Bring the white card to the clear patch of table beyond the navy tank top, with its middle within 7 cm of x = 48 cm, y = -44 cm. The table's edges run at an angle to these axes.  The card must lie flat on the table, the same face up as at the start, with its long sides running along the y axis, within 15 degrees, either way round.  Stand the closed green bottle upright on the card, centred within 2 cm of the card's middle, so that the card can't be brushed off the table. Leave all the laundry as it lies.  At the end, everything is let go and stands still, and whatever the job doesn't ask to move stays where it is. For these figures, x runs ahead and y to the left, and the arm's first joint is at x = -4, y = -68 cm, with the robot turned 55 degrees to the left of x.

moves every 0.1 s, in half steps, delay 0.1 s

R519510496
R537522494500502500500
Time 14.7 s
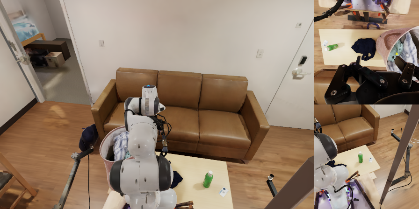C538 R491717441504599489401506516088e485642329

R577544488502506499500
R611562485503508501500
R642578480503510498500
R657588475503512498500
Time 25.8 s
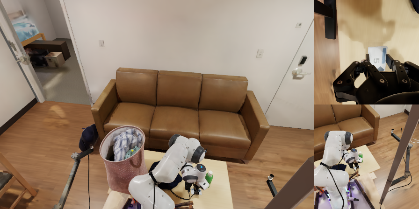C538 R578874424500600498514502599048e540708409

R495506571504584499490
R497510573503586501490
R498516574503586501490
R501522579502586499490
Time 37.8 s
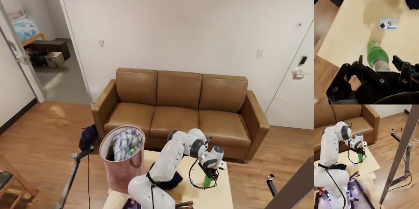C538 R606845441498600498457501590077e538694406

R517524515505500497500
R515522511505500497492
R510516508503500498495
R506510505502500499492
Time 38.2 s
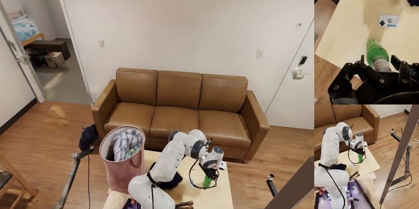C538 R608847442499600500457500590069e540696406

R502502503
R501496504500500500476
R498494501500500500479
R496496498498500501481
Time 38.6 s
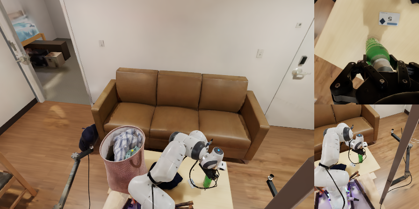C538 R609849443500600501457499590061e540698406

R496496498498500501482
R496496498498500501483
R496494498498500501483
R496482498
R496472498
R493448497
R489424498
R454414500
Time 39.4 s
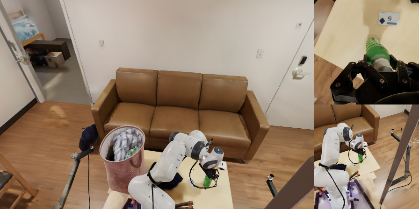C538 R609848444500600501457499590060e540697406

R418412501
R379432501
R357450501
R360468497
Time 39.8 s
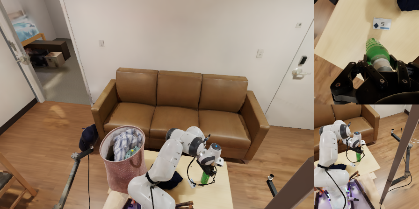C538 R600840447499600501455499589060e535689406

R368478496
R395496495501506497490
R419508492501506497490
R450518491501506497490
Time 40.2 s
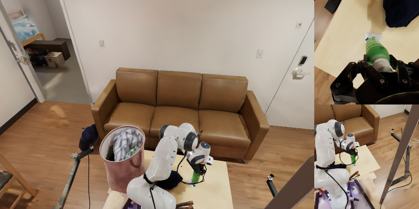C538 R582841448498600499455500589060e527685409

R474524491501506497490
R493522493502506496490
R499522496502506496490
R502514499502506496490
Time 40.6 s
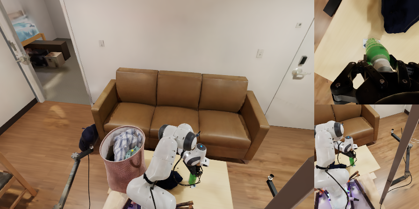C538 R577845447499600499455500589060e526686410

R504504502503506498490
R506498505
R507494507
R507492507
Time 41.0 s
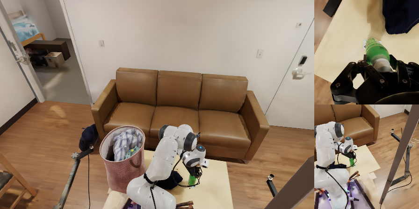C538 R576847446499600499455500589060e526687411

R506492508
R505494507
R501494504
R499494503
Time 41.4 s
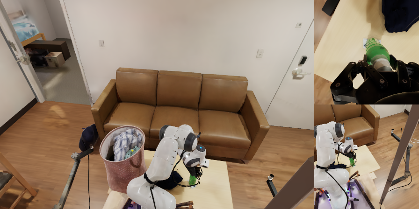C538 R577847447500600500456500590060e527687410

R498496501
R497496499
R499496498
R499496498
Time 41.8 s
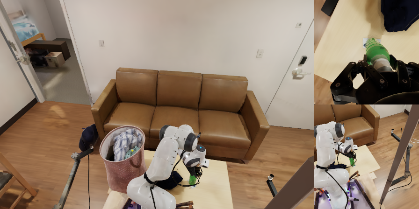C538 R577847448500600501457499590060e527687410

R499496498
R500498500
R498502501
R500504500
R500508500
R500508500
R500508500
R500508500498498501514
R500506500498498501509
R500506500497498499528
R499506498497498499521
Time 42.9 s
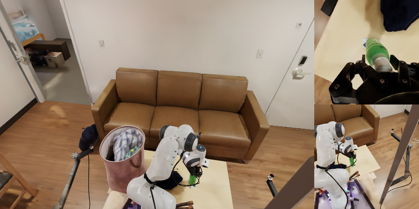C538 R577846448500600501457499590069e527687410

R498494497497498499517
R498484497497498499507
R498458497
R498434494
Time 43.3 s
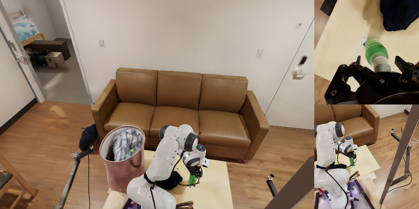C538 R578846449500600501457499590088e527686410

R496408491
R490390485
R485392481
R483398478
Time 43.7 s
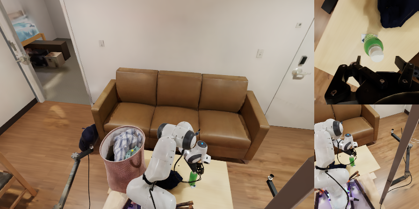C538 R580835451501600502457498590088e524680408

R481422476
R482440474495500503500
R483464475494500502500
R486482476494500502500
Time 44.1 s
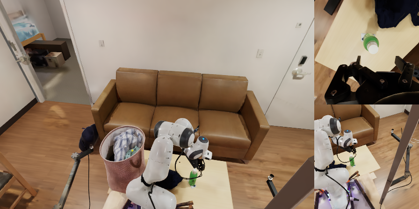C538 R579824451500600503457498590088e520672404

R487492477
R489496481
R490496482
R491494484
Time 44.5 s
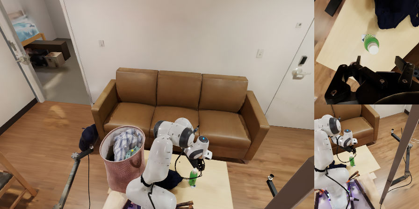C538 R578823450500600502457498590088e519670403

R491494487
R492494491
R495494496
R499496498
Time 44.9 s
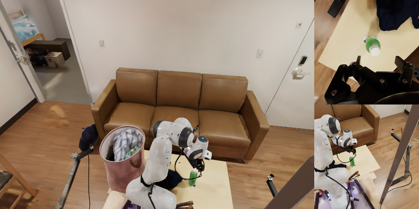C538 R577823448500600500457500590088e518670403

hold
hold
hold
hold
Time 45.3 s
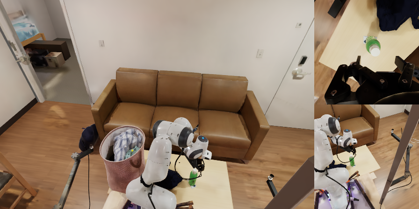C538 R577822448500600500457500590088e518669402

hold
hold
hold
hold
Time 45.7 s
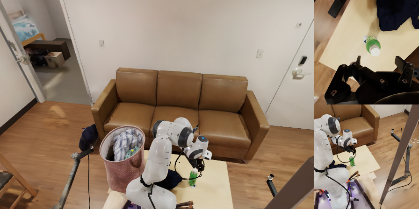C538 R577822448500600500457500590088e518669402

hold
hold
hold
hold
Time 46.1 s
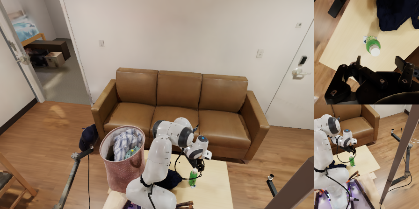C538 R577822448500600500457500590088e518669402

hold
hold
hold
hold
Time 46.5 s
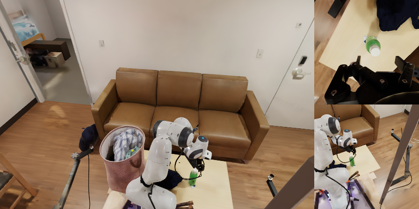C538 R577822448500600500457500590088e518669402

done
